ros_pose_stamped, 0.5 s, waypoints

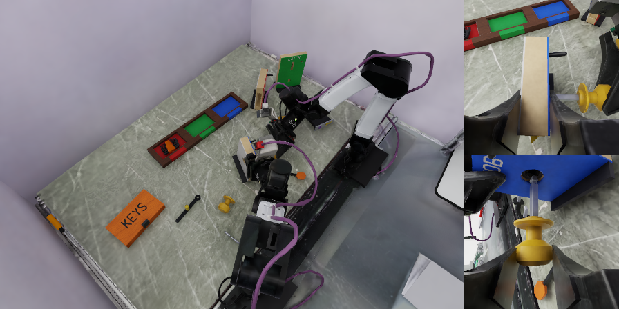R 209 -72 80, 6 95 -30, 51 -29 -81, 40. L 241 24 130, 87 -45 -21, -46 -89 -1, 30. Camera -47 446 939, 36 -41 -84, -75 -67 0
right_pose: {position: {x: 0.2089, y: -0.0724, z: 0.0802}, orientation: {x: -0.783, y: -0.198, z: -0.181, w: 0.562}}
right_gripper: {position: 0.0399}
left_pose: {position: {x: 0.2413, y: 0.0235, z: 0.1298}, orientation: {x: 0.755, y: -0.191, z: 0.611, w: 0.145}}
left_gripper: {position: 0.0299}

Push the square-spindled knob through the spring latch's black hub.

right_pose: {position: {x: 0.2163, y: -0.0692, z: 0.0860}, orientation: {x: -0.780, y: -0.209, z: -0.194, w: 0.557}}
right_gripper: {position: 0.0343}
left_pose: {position: {x: 0.2412, y: 0.0217, z: 0.1317}, orientation: {x: 0.753, y: -0.189, z: 0.612, w: 0.153}}
left_gripper: {position: 0.0000}
